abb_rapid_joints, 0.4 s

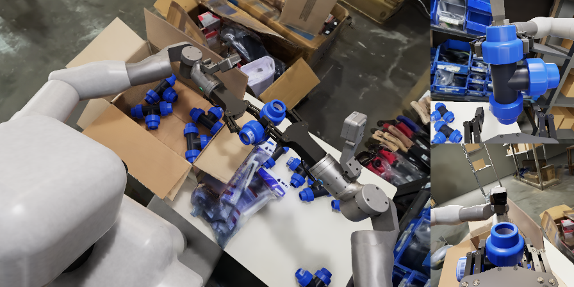R joints 33 85 -47 -109 94 2 47, 409 -158 520, 36 93 0, 89 -34 -30, 55. L joints -63 24 73 -69 -73 12 -67, 396 -116 438, -33 -94 1, -90 32 29, 71. Camera 108 -176 1058, 30 18 -94, 50 -86 0
T_ROB_R: MoveAbsJ [33.4,85.2,-46.8,-108.8,93.5,1.8,46.7], vmax, fine, tool0;
T_ROB_R: g_MoveTo 55.0;
T_ROB_L: MoveAbsJ [-63.1,24.2,73.3,-69.4,-72.7,11.8,-67.3], vmax, fine, tool0;
T_ROB_L: g_MoveTo 71.3;

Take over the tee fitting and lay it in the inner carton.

T_ROB_R: MoveAbsJ [34.3,83.0,-46.5,-109.3,92.6,3.1,44.6], vmax, fine, tool0;
T_ROB_R: g_MoveTo 14.0;
T_ROB_L: MoveAbsJ [-62.6,23.2,73.3,-70.1,-72.7,11.8,-65.6], vmax, fine, tool0;
T_ROB_L: g_MoveTo 68.2;
